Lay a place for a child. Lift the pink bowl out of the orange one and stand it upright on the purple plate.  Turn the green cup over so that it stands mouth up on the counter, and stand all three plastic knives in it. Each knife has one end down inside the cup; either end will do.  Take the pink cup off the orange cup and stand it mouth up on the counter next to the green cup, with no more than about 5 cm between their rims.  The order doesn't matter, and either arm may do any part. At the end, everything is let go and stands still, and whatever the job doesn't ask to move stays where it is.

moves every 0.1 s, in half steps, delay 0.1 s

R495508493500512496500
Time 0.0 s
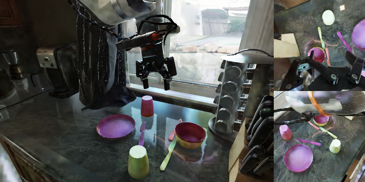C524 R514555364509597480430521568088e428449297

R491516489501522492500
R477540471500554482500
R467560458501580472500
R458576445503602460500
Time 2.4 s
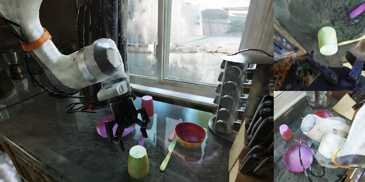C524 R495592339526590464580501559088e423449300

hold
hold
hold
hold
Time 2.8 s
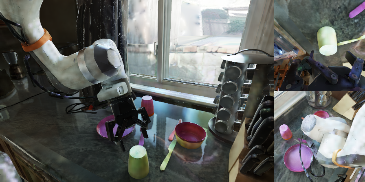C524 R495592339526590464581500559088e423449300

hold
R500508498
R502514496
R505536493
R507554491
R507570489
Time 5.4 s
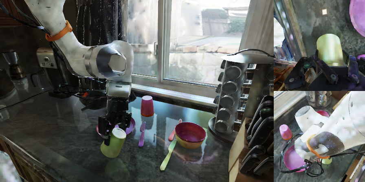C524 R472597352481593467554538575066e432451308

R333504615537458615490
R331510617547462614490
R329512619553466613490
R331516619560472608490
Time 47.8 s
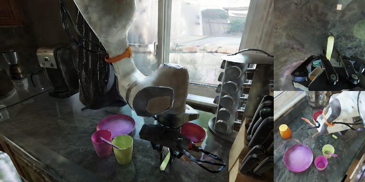C524 R522615345499600499412500548031e457460315

R496502498
R496502500
hold
hold
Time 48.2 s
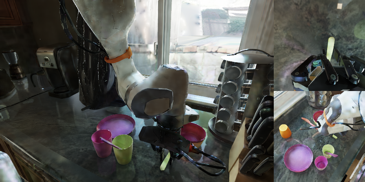C524 R521615344500600500412500547031e458460315

hold
hold
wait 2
R498498500500500500469
R498500498500500500469
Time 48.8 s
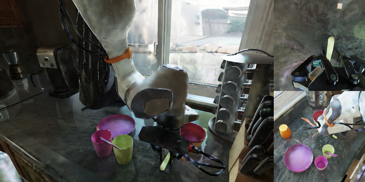C524 R521615344500600500412500547029e458460315

R496500498500500500473
R496500498500500500483
R496500498500500500484
R496500498500500500484
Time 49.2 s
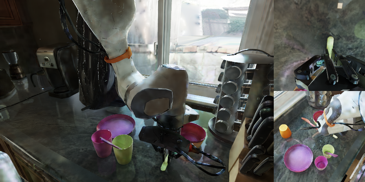C524 R522615344500600500412500547016e458460315

R496500498500500500484
R496500498
R496500498
hold
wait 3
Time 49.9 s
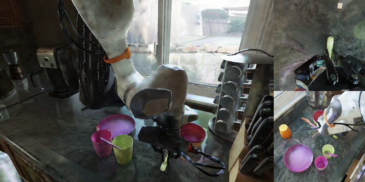C524 R521615344500600500412500547016e457460315

hold
R500496500500492502490
R500492500500484502490
R498480500500476502490
R496468500500472502490
R489432495498480504490
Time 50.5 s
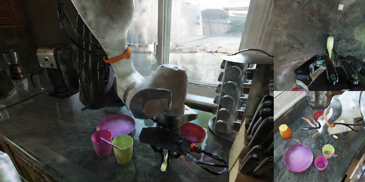C524 R521615344500600500408500540016e457459314

R481398492496488503490
R457376485484502516490
R434368478473512525490
R406358475455526539490
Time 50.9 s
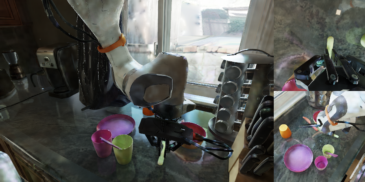C524 R516605343493600497406495535016e449455310

R429388486460524530490
R421378491447528536490
R412368496433532542490
R402350498415536550490
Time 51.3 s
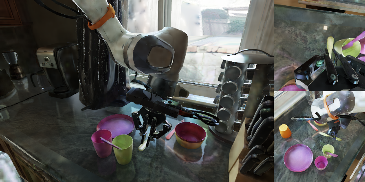C524 R500588340471593479413483546016e440451305

R410346513406536549490
R423354525398532548490
R442390531404526543490
R457422539413522538490
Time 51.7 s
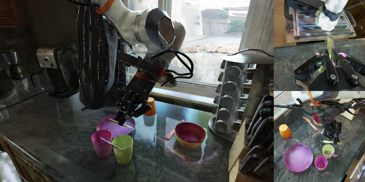C524 R480565339442566452427484566016e443454310

R482480534433516524490
R498522530450510514490
R510556521467506506490
R514574516476506501490
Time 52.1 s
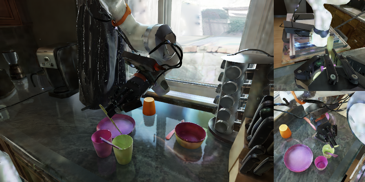C524 R474563342431540440433493573016e454461322

R516580514482504496490
R520588517487504492490
R520572517491502491490
R520556517491502491490
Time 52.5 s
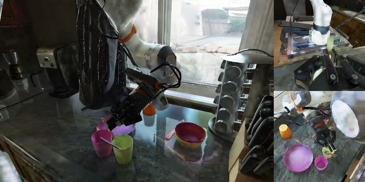C524 R473575342429535439433494574016e461467328

R520530517491502491490
R520514517491502491490
R520504517491502489490
R520502515493502489490
